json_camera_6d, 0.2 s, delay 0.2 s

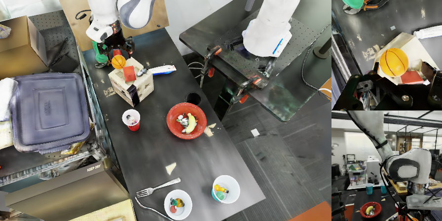R -199 -228 964, 2 46 89, 99 -11 3, 82. Camera 945, 0 -46 -89
{"arm": {"position": [-0.199, -0.228, 0.964], "rotation": [-0.114, -0.879, 0.462, 0.993, -0.111, 0.034], "gripper": 0.082}}

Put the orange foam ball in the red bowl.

{"arm": {"position": [-0.208, -0.212, 0.991], "rotation": [-0.113, -0.880, 0.461, 0.994, -0.101, 0.051], "gripper": 0.082}}
